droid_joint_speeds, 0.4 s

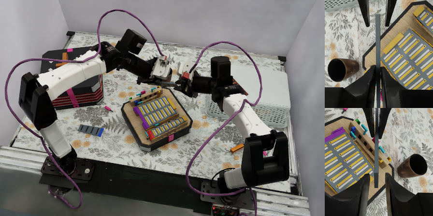R joints 21 74 55 -9 -52 -46, 299 -63 234, 22 93 -30, 92 -10 37, 18. L joints -38 92 87 -42 30 55, 301 -1 240, 16 -77 -62, -93 9 -36, 4. Camera -328 -114 988, 56 9 -82, 17 -98 1

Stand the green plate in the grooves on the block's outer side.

[-0.17, -0.10, 0.02, -0.23, -0.15, -0.15, 0.79, 0.06, 0.04, 0.08, -0.12, -0.12, -0.28, 1.00]
